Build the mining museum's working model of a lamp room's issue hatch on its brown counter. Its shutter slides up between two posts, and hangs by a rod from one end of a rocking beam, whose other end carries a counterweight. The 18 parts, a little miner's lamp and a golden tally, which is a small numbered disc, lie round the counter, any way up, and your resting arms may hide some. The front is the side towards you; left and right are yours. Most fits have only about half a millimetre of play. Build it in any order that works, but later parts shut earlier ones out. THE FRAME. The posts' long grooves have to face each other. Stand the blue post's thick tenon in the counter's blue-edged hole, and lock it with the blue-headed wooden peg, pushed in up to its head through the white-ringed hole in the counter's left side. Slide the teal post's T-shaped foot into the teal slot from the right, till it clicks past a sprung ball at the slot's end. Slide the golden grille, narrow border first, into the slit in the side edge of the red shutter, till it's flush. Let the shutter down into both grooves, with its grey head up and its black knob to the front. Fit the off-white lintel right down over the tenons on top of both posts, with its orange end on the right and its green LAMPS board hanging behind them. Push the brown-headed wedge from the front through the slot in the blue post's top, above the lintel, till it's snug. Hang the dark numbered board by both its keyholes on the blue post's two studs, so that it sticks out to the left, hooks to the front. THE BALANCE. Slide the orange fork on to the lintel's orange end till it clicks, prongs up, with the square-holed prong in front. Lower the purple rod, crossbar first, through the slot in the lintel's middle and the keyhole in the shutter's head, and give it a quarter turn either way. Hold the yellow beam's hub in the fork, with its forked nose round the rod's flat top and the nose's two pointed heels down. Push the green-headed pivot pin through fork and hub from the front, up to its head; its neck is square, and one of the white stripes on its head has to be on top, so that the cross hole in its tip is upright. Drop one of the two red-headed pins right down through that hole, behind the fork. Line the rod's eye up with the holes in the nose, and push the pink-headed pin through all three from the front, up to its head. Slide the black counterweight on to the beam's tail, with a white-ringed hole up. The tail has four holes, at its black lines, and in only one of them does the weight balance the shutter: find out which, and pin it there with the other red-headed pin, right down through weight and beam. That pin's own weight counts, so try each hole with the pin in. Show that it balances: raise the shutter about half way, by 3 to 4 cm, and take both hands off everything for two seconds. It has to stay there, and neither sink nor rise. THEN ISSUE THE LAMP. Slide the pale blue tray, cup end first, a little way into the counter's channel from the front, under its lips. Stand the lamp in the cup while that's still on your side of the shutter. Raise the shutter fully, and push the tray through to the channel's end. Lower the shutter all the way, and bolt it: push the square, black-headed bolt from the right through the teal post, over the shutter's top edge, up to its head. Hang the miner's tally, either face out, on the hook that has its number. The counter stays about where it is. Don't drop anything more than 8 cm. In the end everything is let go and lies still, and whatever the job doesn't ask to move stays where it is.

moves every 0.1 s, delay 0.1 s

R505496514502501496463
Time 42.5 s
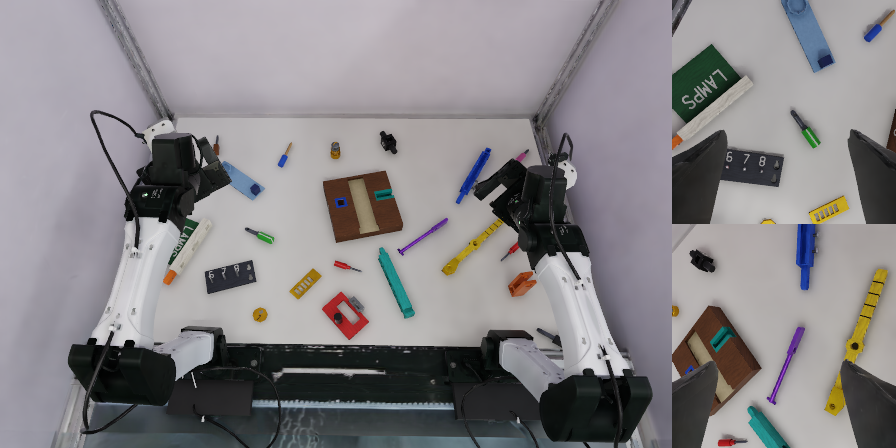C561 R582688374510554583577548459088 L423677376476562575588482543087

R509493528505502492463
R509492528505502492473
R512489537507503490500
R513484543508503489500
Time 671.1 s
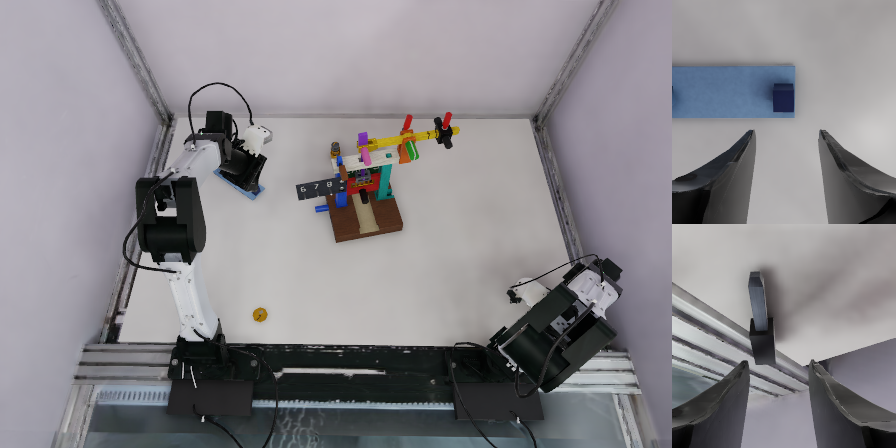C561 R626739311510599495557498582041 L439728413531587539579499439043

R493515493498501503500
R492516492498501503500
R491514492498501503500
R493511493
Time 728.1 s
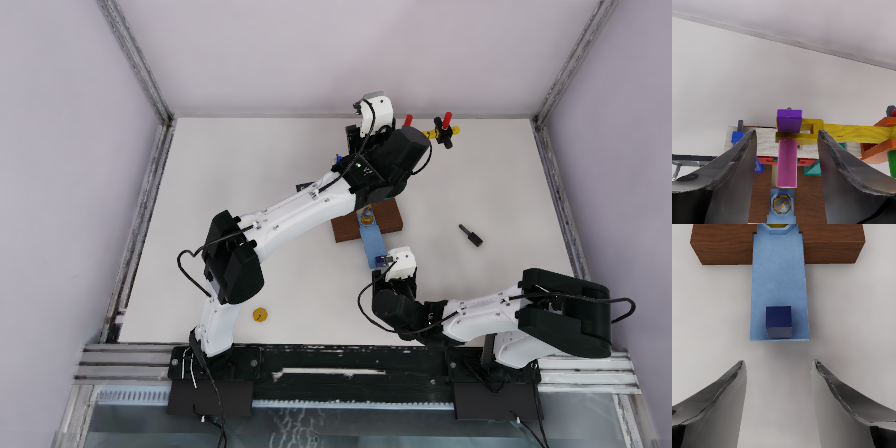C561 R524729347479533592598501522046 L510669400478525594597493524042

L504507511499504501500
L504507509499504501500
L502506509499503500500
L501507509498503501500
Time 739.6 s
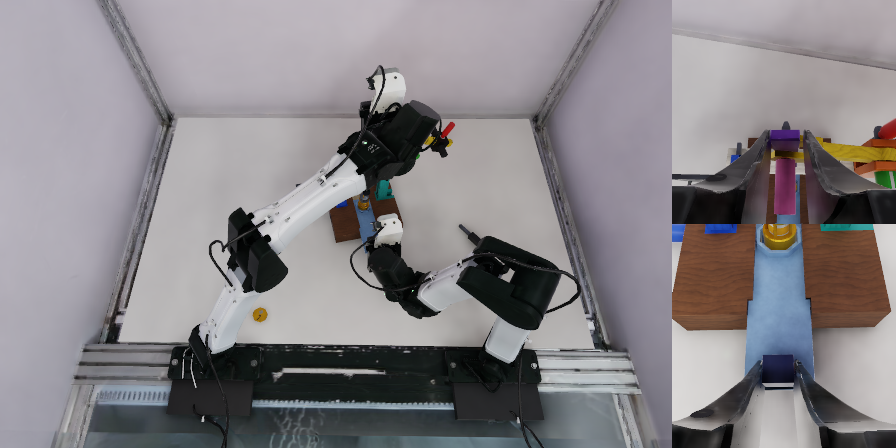C561 R519733369479534592598502522020 L513662405479527594598502522020

R497495511
R497495511502501502490
R497494511
R497494511
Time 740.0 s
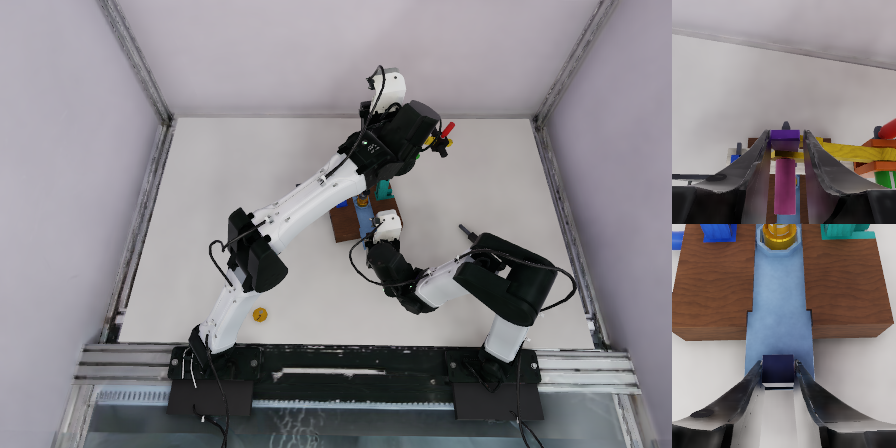C561 R518733372479534592598502522020 L513662405479527594598502522020

R497494511
R497494511
R497494511
R497494511502501502490
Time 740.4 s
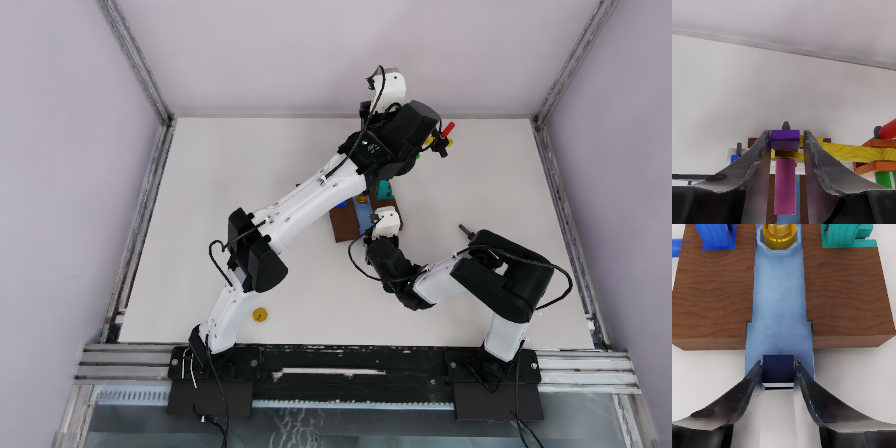C561 R518733374479534592598502522020 L513662405479527594598502522020

R497494511502501502490
R497494512502501502490
R497494511502501502490
R497494512502501502490
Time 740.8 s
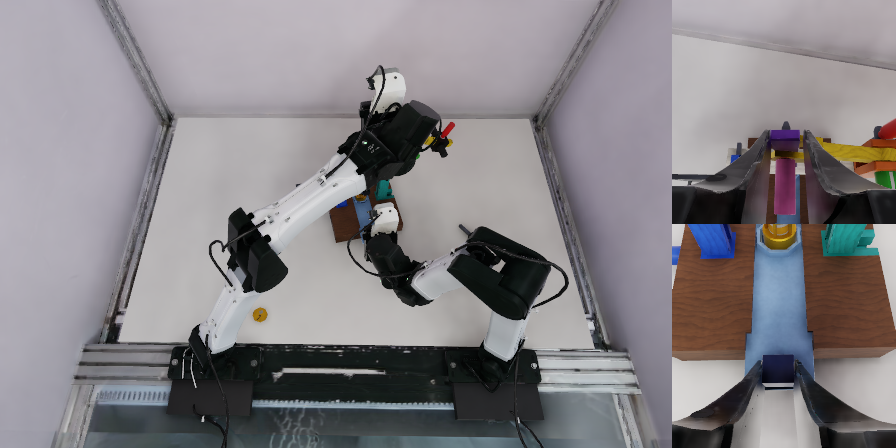C561 R517733376479534592598502522020 L513662405479527594598502522020

R497493512502500502490
R497493512502500502490
R497493512502501502490
R497493512502501502490
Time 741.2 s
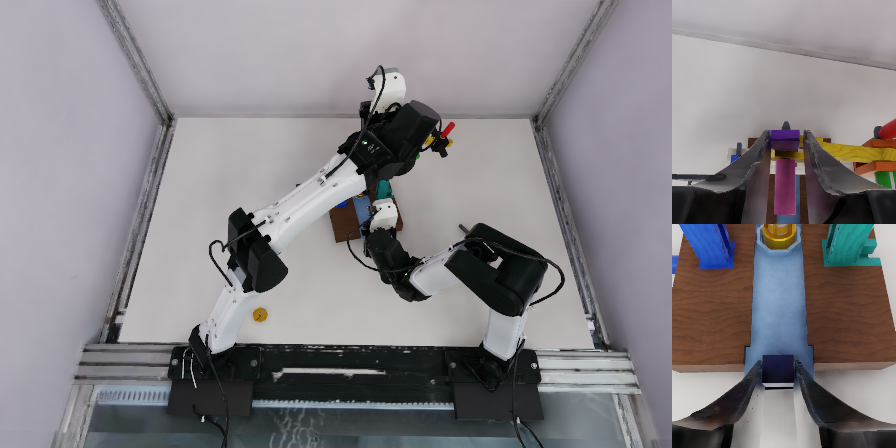C561 R517733379479534592598502522020 L513662405479527594598502522020

R497493511502501502490
R497493511502501502490
R497493511
R497493511502501502490
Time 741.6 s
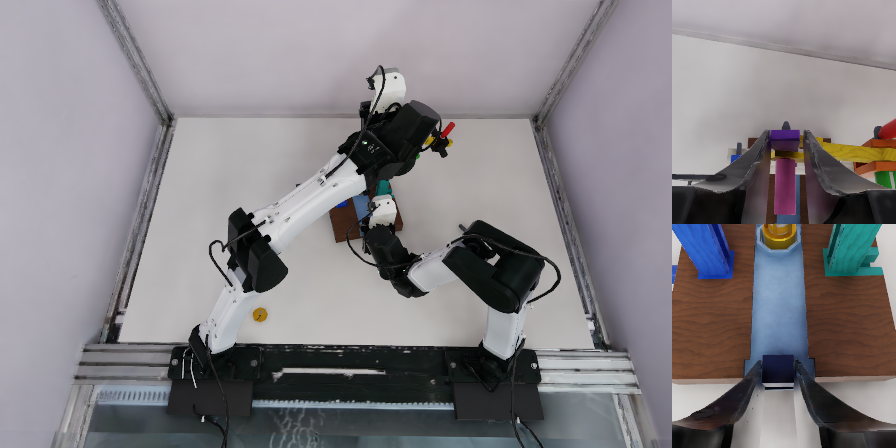C561 R516733382479534592598502522020 L513662405479527594598502522020

R497493512502501502490
R497493512502501502490
R497493512502500502490
R497493512502500502490
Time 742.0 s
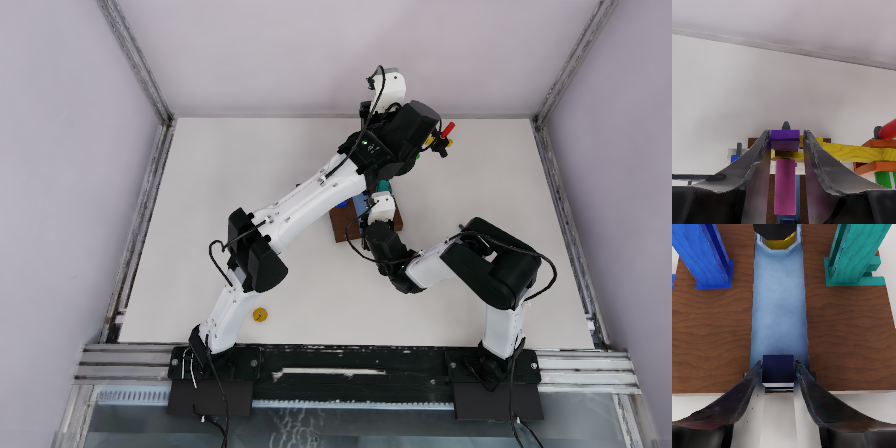C561 R515733384479534592598502522020 L513662405479527594598502522020

R497493512502501502490
R497493511502501502490
R497493510502501502490
R500500500500500500490
